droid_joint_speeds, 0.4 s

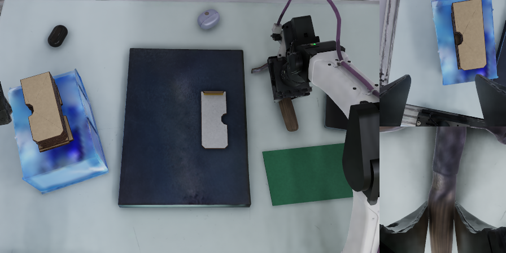R joints 11 126 92 -38 1 1, 451 -221 16, 33 5 -94, 16 -99 1, 31. L joints 10 69 85 -66 -2 -2, 266 359 293, 64 14 -76, 22 -98 0, 84. Camera -4 2 880, 39 1 -92, 2 -100 0

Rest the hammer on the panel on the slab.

[0.02, -0.12, 0.16, -0.26, 0.01, 0.01, 0.79, 0.00, 0.00, 0.00, 0.00, 0.00, 0.00, 0.02]
